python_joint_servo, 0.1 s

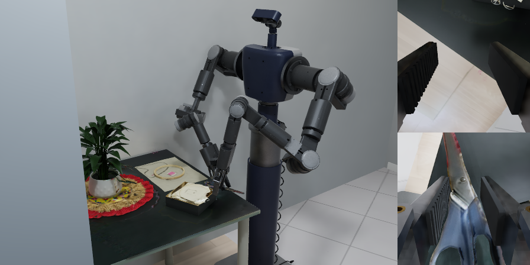R joints -57 101 51 -73 43 86 -57, 373 145 50, -12 55 -82, 98 22 0, 29. L joints -129 -75 126 -105 -42 113 7, 533 303 151, 11 -17 -98, -83 -56 1, 47. Camera 1374 1420 893, -52 -78 -34, -83 56 0
right.servo_j([-0.994, 1.762, 0.886, -1.273, 0.744, 1.509, -0.995])
right.gripper.move(0.029)
left.servo_j([-2.252, -1.311, 2.198, -1.830, -0.739, 1.976, 0.118])
left.gripper.move(0.047)

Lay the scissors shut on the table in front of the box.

right.servo_j([-1.004, 1.747, 0.863, -1.241, 0.753, 1.465, -1.017])
right.gripper.move(0.000)
left.gripper.move(0.048)
